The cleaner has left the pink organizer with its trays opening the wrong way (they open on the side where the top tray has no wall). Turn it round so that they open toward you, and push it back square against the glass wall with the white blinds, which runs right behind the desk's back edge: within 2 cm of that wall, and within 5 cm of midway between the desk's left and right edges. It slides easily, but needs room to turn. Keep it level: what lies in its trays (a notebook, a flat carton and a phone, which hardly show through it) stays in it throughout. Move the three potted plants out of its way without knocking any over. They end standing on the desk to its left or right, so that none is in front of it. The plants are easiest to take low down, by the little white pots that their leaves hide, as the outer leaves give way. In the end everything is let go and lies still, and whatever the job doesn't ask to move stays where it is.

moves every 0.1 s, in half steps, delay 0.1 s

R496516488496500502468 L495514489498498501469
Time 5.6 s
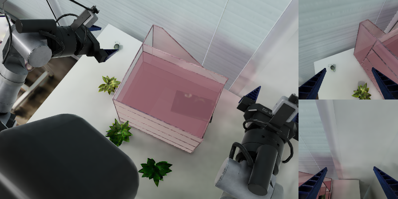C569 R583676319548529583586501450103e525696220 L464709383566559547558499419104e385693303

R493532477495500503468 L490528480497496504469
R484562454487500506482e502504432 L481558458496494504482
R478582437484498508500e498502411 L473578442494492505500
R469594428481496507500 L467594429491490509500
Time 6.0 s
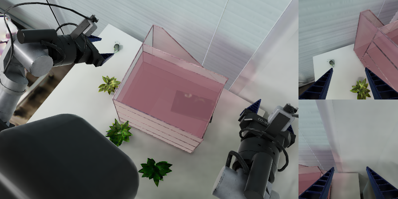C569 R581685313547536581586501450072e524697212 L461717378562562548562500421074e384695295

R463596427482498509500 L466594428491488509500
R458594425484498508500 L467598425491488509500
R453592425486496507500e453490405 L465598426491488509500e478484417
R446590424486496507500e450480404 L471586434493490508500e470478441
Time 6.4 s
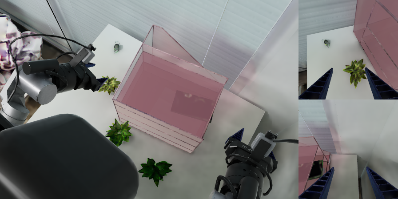C569 R573705298543548577587500451072e515697195 L453737364553568550569500427074e383696276

R442588424486496507500 L472578440493494508500
R436584425487494506500 L483554457493496504500
R434584426487494506500 L488536472495496503500
R425582430487490506500 L495514489e477488507
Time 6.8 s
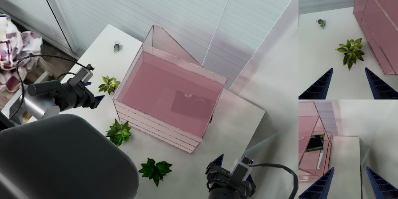C569 R561723282538556573589500455072e503692177 L449750353548573550572500431074e379693266

R417578437487486506500 L499506494e468486521
R404572447487480506500
R394568454489474505500
R389558466491470504500
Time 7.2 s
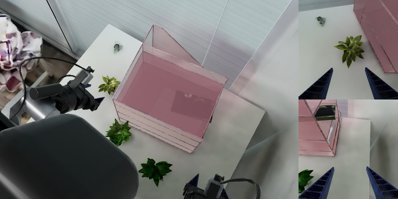C569 R543737271527563573594499466072e494683164 L448751352547573550573500431074e376691268

R385552475490466503500 Le484492513
R384540487495464503500 Le481492516
R388536491495464503500
R401530494495468503500
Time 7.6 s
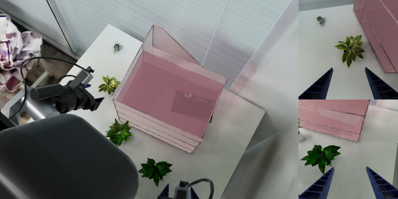C569 R520747267507567574600499491072e494676157 L448751352547573549573500431074e374690269

R412524495496472502500
R438518497498480501500
R459512498498486501500
R482506500499494498500 Le489494510
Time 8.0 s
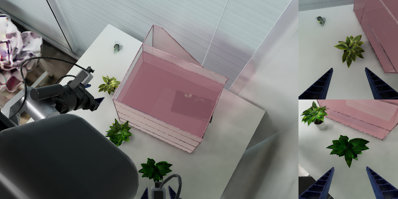C569 R504751266494569572600500509072e496675157 L448751352547573549573500431074e374690269

R495502498 Le489494510
hold
hold
hold
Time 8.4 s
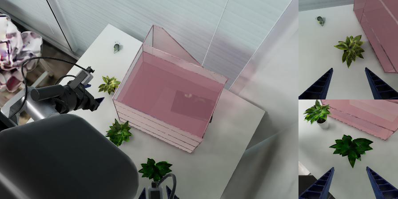C569 R503752266493569572599499510072e496675157 L448751352547573549573500431074e373690270

hold
R498506505 L504506504
R497514513 L509512509
R498528528 L520526517
R496538538 L528538524
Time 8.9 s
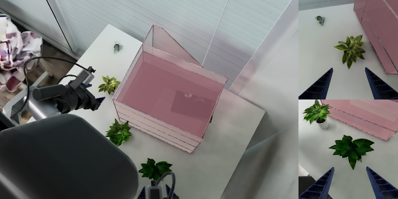C569 R503754268493569572599499510072e496677159 L449754354547573550573500431074e374691272

R496546547 L534546528
R496550549 L538550530
R496546545 L534546528
R496540540 L529540526e523512538
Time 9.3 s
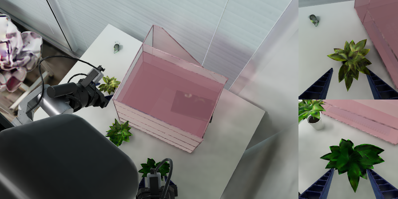C569 R502763277493569572599499510072e495686168 L456763359547573550573500431074e381695278

R498526528 L520528517e512506532
R500516518 L513518512
R500508509500500500460 L507508505500500500460
R500502504500500500460 L504500503500500500460
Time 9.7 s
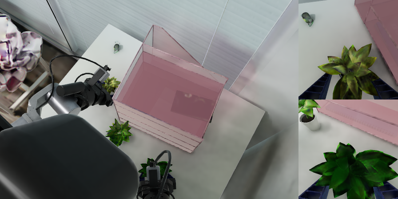C569 R502768282493569572599499510065e495690173 L459768363547573549573500431067e384697283

R500502500500500500460 L503498501500500500460
R500502500500500500461 L503498501500500500460
R500502500500500500469 L502500499500500500468
R499502498500500500469 L502500499500500500469
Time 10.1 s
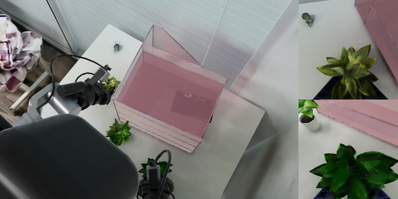C569 R502768282493569572599499510032e495691174 L459768363547573549573500431033e384697283

R499502498500500500469 L502500499500500500469
L502500499500500500469
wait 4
R502490495 L496488500
R505476488 L489476501
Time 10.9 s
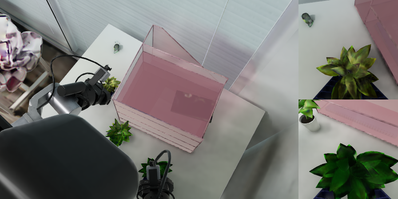C569 R501768282493569572599499510032e495690173 L459768362547573549573500431033e384697283

R532458475500510500490 L464460527
R557446462503520501490 L445452550502498499490
R578464454502530499490 L429468585503496501490
R588484456502536499490 L424490603501494502490
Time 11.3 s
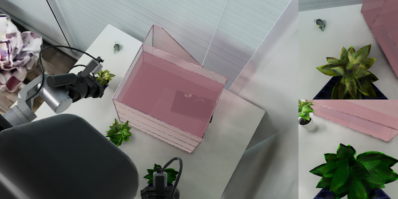C569 R509761275499570571600500501032e493686167 L452761369547573549573498432033e378693288

R591492459502538499490 L424504612504494503490
R593490458502538499490 L431512604503494501490
R601490470503538496490 L454528564
R608492479503538496490 L477540530
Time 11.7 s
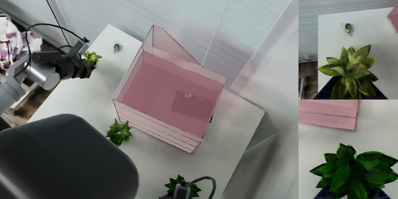C569 R527761265518570569597500474031e488683165 L439762388545573551576499435033e374687301

R614492514502534499490 L496536504
R619494546502530499490 L497518504
R606488586503518496490 L499504503
R587492602501508497490e584554583 L499500503
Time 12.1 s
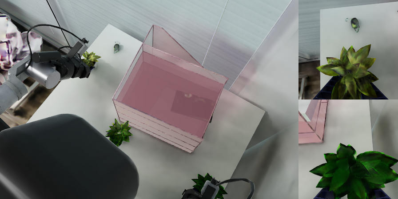C569 R549761269533570563588500453031e490691176 L437768390545573551576499435033e376688304

R580490614e599540582
R574494613502500499490
R571494614
R573494615502504499490
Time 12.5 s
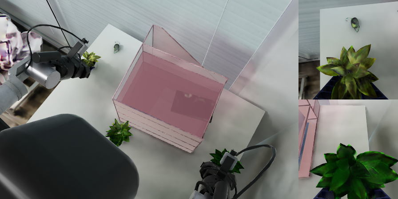C569 R565761291535570562587500451031e507699194 L437768390545573551576499435033e376688304

R568502609e583494595
R563508603e582480588
R542522562
R515534530
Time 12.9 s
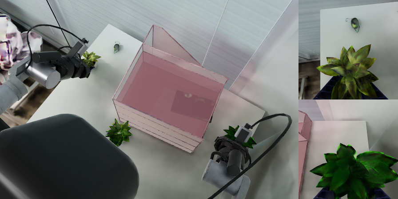C569 R579763311537570561586499449031e521698213 L437768390545573552576499435033e376688304

R502532508
R499514507
R499502507e512496496
R496500506e512496496
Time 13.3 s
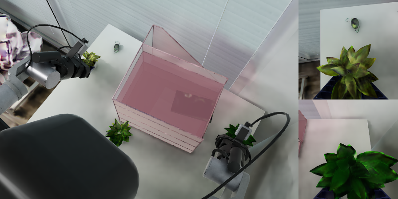C569 R580768313537570562586500449031e523697217 L437768390545573552576499435033e376688304

hold
hold
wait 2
R498500501500500500533 L500500500500500500533
R498500501500500500533 L500500500500500500533
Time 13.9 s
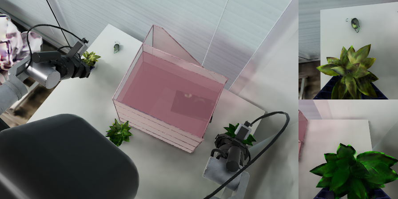C569 R580768313537570562586500449034e524697217 L437768390545573552576499435036e376688304

R500498500502500499526 L500500500500500500526
R501498502502500499507 L500502500500500500507
R501496502
R502496504
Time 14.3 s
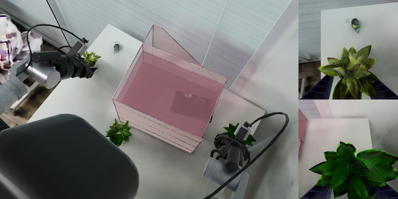C569 R579768313537570562586500449063e524697216 L437768391545573552576500435064e376688304

R501498502
R495484489 L492486488
R486472476 L483472479
R475448450 L463444462
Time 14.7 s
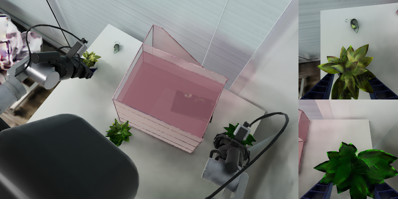C569 R578766312536569562586500450063e523697213 L437766389545573552576499435064e374687302

R461428432 L454422449500498500500
R446438415502500499509 L484404463487482493540
R432454409504500498509e453490389 L519392484477468485540
R422480403e440480389 L553388507476460479526
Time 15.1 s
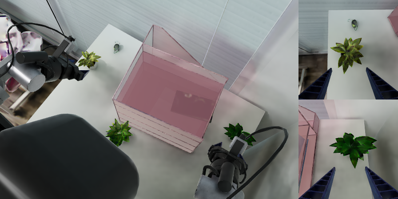C569 R569754297537569562586500449069e516698197 L431750381542576550582491444088e366683296

R415492406504498498500 L563400518471456479507
R410496409504494498500 L572402522470458477500
R405496409502492499500 L569402521470458477500
R391496434502484499500 L568404520471456479500
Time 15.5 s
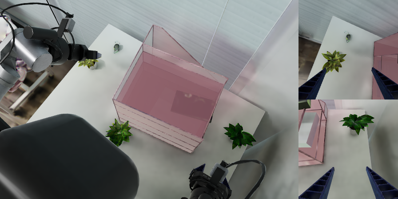C569 R552752278537567565587499451072e502691175 L443730383539580545592468478103e375686306

R379500455500476500500 L569404521471456479500
R380500488501470502500 L572412518470456479500
R385500511498466501500 L574420514467456483500
R395498532498462501500 L586434506466456486500
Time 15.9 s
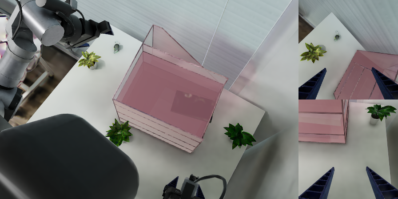C569 R528752272525566571595499468072e494683164 L457712386536585538587454519103e392684323

R403500542498462501500 L593444503463456489500e587444575
R412500548498462501500 L600462495462458495500e589432570
R411502549498462501500 L597470496462456501500
R412502548497462499500e532532542 L607486487458458505500
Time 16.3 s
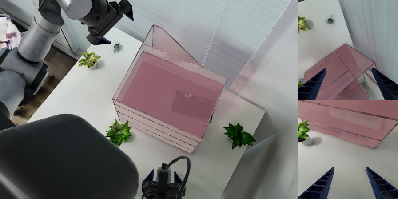C569 R508752281504567574600499495072e500686167 L477702386531591525570460559103e412673337

R410502547498462501500 L613494484456460506500
R412500548498464501500 L600498481461466506500
R414502547497464499500 L588498483465468506500e591410504
R420500545498466501500 L560500490476476505500e561422501
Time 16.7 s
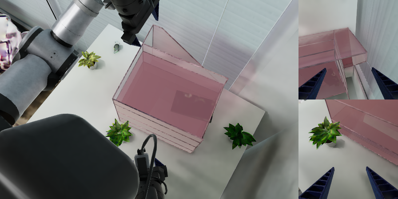C569 R490752290485569571598499522072e507692177 L499701383524597505550484585103e436658341

R429502538498470501500 L534500496487486504500
R451502527499478498500 L516502496492492502500
R466502517499486498500 L505500497
R485504505498494501500
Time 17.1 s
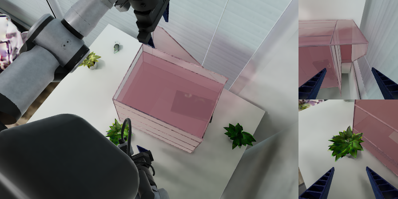C569 R477752298472569567592499539072e511697188 L506700382522598498542493590103e444648341

R496502500
hold
hold
hold
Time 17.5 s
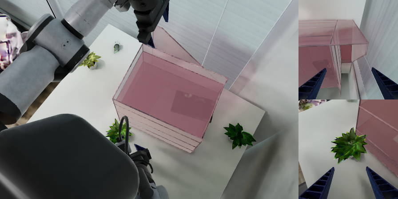C569 R476752298470569566591500541072e511698190 L506700382522598498542493591103e444648341

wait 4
R496506506 L500506500
R495512512 L501512502
R487524527 L504526503
R483536538 L504536500
R479544544 L504546500
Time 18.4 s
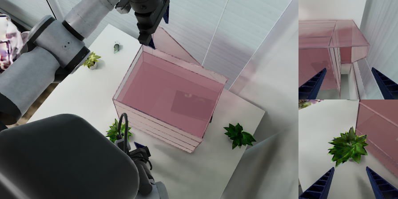C569 R475756302471570565591500541072e510699194 L507704382522598498542493591103e444649340

R479548547 L505548502
R479544542 L503546501
R483538538 L503542501
R487526527e512502537 L503530501
